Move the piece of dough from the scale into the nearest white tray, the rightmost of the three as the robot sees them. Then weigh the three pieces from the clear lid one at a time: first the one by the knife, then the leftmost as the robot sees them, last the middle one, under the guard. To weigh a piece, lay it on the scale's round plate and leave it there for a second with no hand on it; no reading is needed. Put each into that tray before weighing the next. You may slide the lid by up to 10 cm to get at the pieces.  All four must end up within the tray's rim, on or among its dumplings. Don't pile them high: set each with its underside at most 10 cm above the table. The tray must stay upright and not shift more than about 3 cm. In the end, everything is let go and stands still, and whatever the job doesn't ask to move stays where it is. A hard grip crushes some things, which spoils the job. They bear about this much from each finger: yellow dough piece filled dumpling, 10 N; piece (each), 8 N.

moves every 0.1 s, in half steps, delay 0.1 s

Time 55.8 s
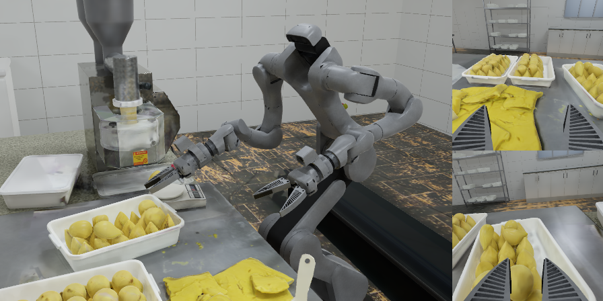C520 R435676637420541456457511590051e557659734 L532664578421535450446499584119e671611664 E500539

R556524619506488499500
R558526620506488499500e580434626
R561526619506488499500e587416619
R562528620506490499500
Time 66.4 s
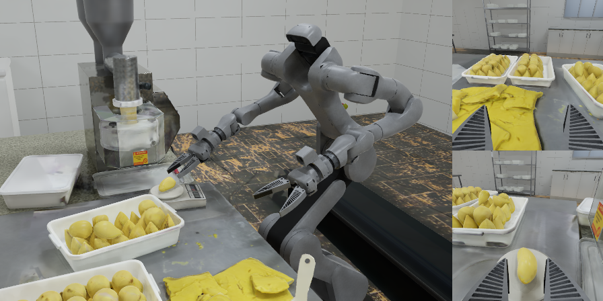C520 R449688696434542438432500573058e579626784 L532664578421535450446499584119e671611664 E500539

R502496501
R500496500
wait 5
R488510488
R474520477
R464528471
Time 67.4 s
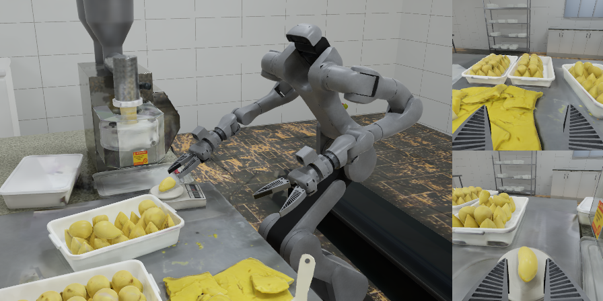C520 R449689696434542438432501573058e579627784 L532664578421535450446499584119e671611664 E500539

R459528468
R463524473
R470518477
R484512488
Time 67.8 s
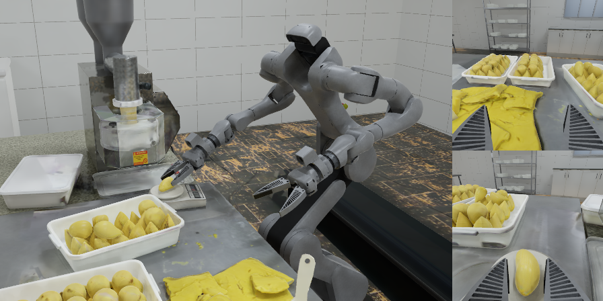C520 R443694690434542438432501573058e572634782 L532664578421535450446499584119e671611664 E500539

R493504496
R498504499
R498504499
R498504499
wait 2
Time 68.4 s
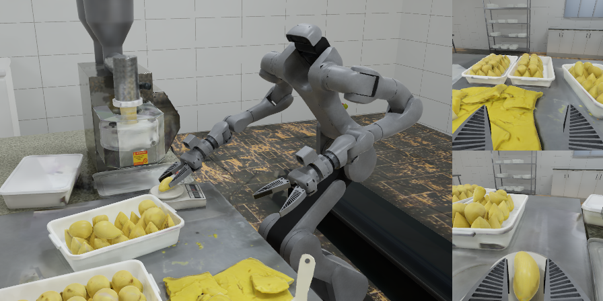C520 R441695689434542438432501573058e570636781 L532664578421535450446499584119e671611664 E500539

hold
hold
hold
R500500500502500501478
R500500500502500501478
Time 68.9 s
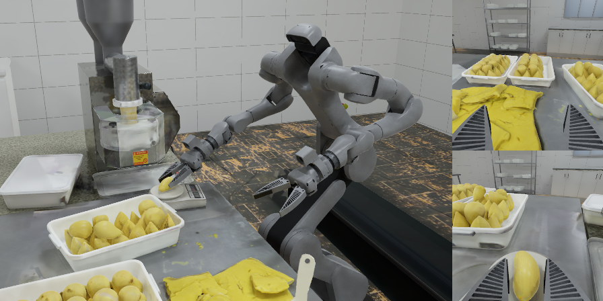C520 R441695689434542438432501573052e570636781 L532664578421535450446499584119e671611664 E500539

R501498498500498500490
hold
hold
hold
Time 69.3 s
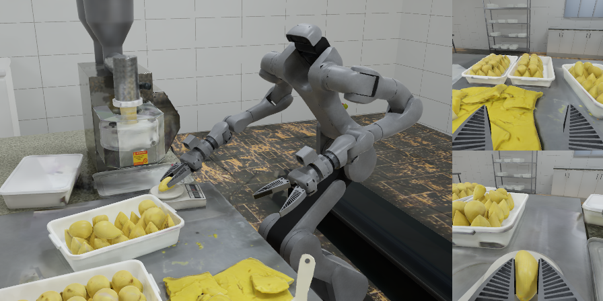C520 R441695689434542438432500573036e570636781 L532664578421535450446499584119e671611664 E500539

R500498500500500500495
R499498502500500500495
hold
hold
hold
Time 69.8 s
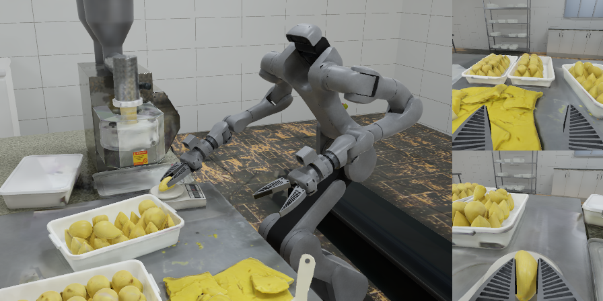C520 R441695689434542438432500573033e569636781 L532664578421535450446499584119e671611664 E500539

hold
R499482497
R499462495
R494442482
R492430471
R483430447500504500500
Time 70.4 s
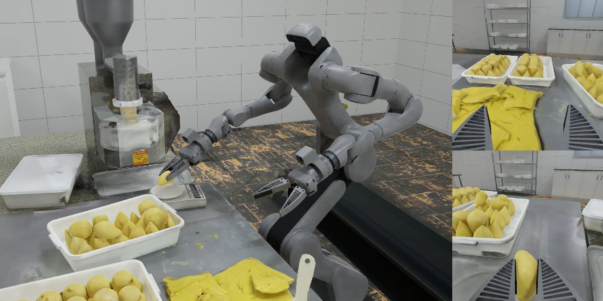C520 R440686687434543438432501573033e567636782 L532664578421535450446499584119e671611664 E500539

R474434428
R466454402499506502500
R456472389500508504500
R447474383500508504500
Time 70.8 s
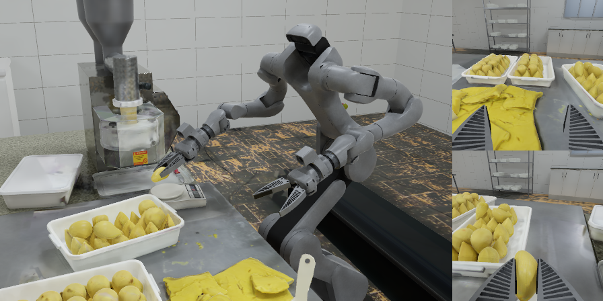C520 R436678671432544441435501576033e557644775 L532664578421535450446499584119e671611664 E500539

R441474385500510504500
R441474382497510505500
R441474382497510505500
R441480385498512503500e443534360
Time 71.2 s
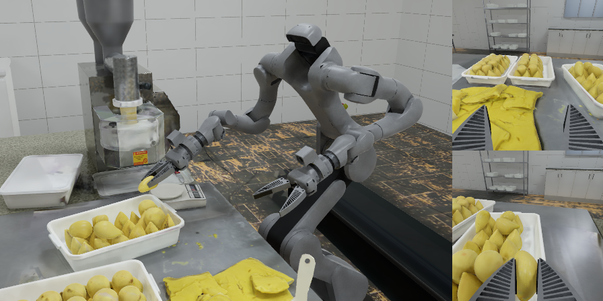C520 R428678648429544445439500580033e541656754 L532663578421535450446499584119e671611664 E500539

R443482383498512503500e453522359
R449490380496510502500
R451496381496510502500
R455500397498508503500
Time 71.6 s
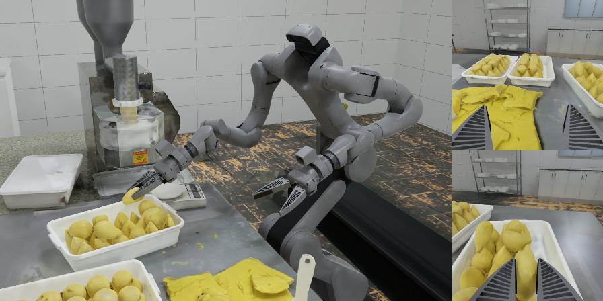C520 R419679625425544451445500584033e532660729 L532663578421535450446499584119e671611664 E500539

R462502409499506502500
R476498448
R489488479
R495490497
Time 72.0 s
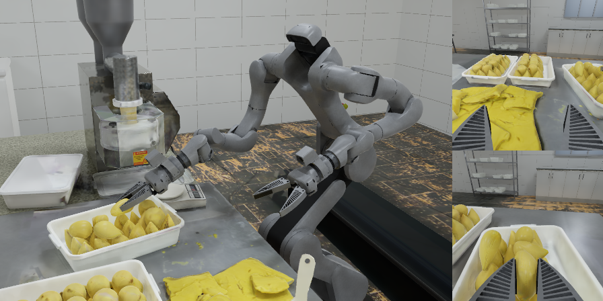C520 R413681610423544453448500585033e527658715 L532663578421535450446499584119e671611664 E500539

R497492498
R498492499
R498494499
R499496497
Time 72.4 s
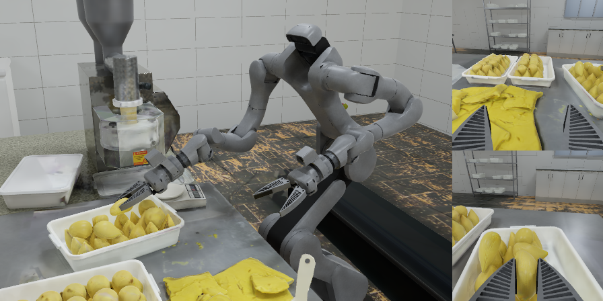C520 R413680610423543453448500586033e527658715 L532663578421535450446499584119e671611664 E500539

R499496497
hold
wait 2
R500514500
R500526500
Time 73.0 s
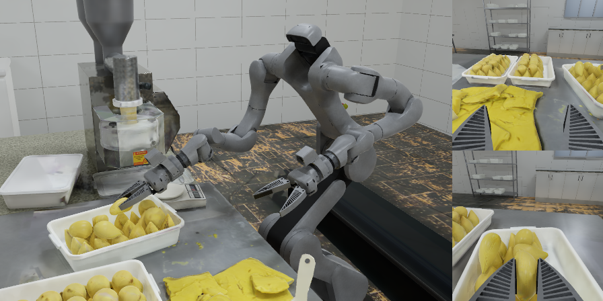C520 R412680610422543453449500586033e527658714 L532663578421535450446499584119e671611664 E500539

R502536501
R502540501
R502540501
R503538502
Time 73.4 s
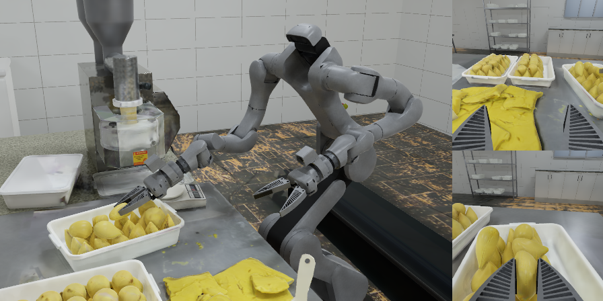C520 R412686610422542454449500586033e528659715 L532663578421535450446499584119e671611664 E500539

R503526502500500500527
R503512502500500500527
R504508500499498497516
R504508500
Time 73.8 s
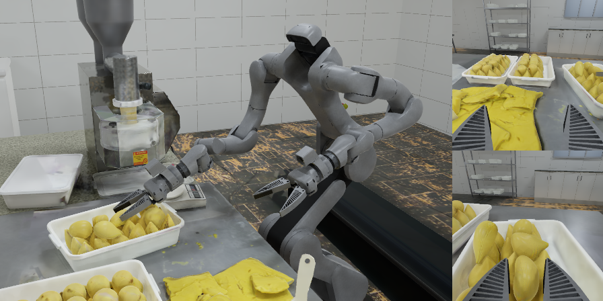C520 R412688610422542454449500586057e528659716 L532663578421535450446499584119e671611664 E500539

R503508502
R502508504
R502506504
R501504503
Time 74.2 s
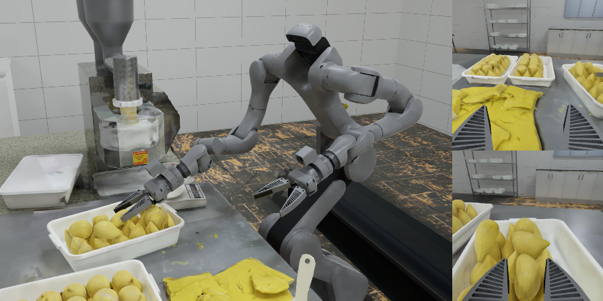C520 R412689610423542453448500586058e529659716 L532663578421535450446499584119e671611664 E500539

hold
hold
R517482510
R534462521
R551448531
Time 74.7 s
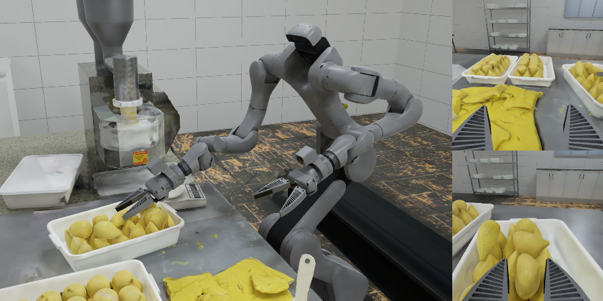C520 R415687611423543453448501585058e530659718 L532663578421535450446499584119e671611664 E500539

R559444538
R567444543
R574446548
R573456545502500501540
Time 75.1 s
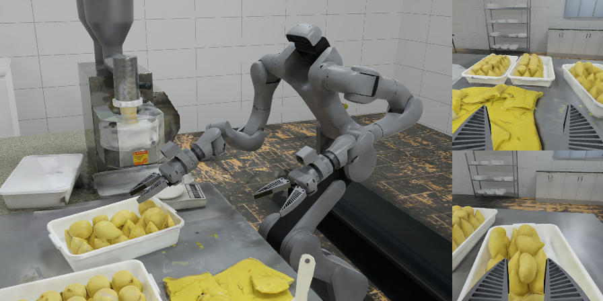C520 R427675619423542453448501585058e537661723 L532663578421535450446499584119e671611664 E500539

R568464542500500500540e568502516
R542482523500500500540e550500502
R516498508499502497527
R502500501500500500515
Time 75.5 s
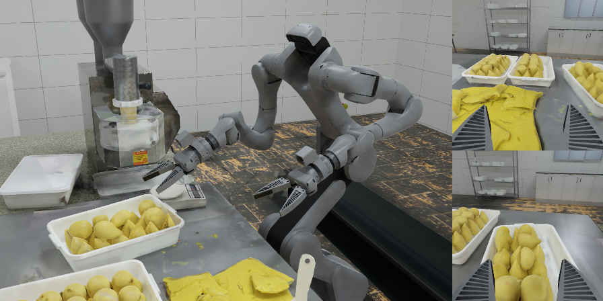C520 R437669625423543453448500585110e547661726 L532663578421535450446499584119e671611664 E500539

R499498502500500500505
hold
hold
hold
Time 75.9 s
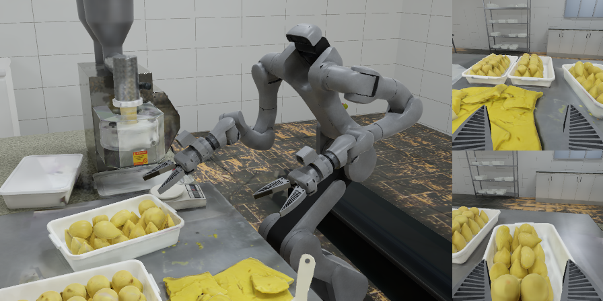C520 R438669625423543453448501585119e547661726 L532663578421535450446499584119e671611664 E500539

hold
hold
hold
hold
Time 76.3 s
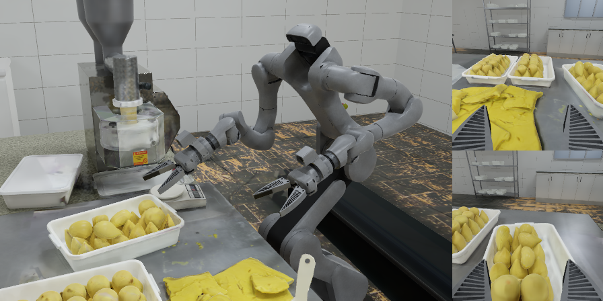C520 R438669625423543453448501585119e547661725 L532663578421535450446499584119e671611664 E500539

hold
hold
hold
hold
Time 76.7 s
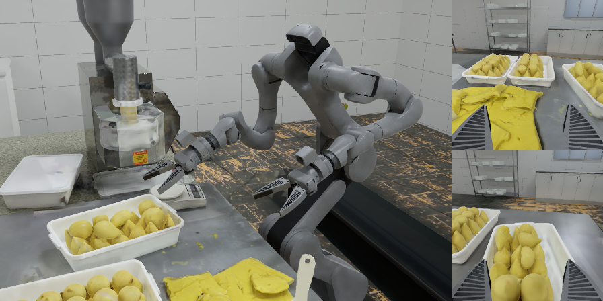C520 R438669625423543453448501585119e547661725 L532663578421535450446499584119e671611664 E500539

hold
hold
hold
hold
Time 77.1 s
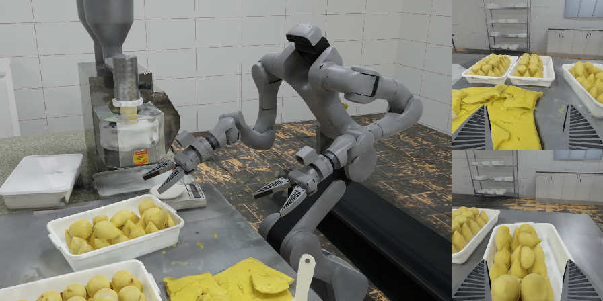C520 R438669625423543453448501585119e547661725 L532663578421535450446499584119e671611664 E500539

done
